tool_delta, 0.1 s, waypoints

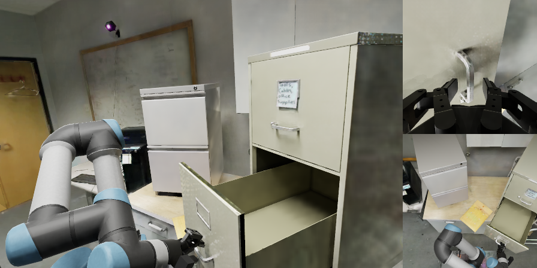R -50 465 515, 52 53 66, -52 82 -25, 40. Camera 690, -2 23 97, 100 8 0

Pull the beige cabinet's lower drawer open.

R501499500501500500501
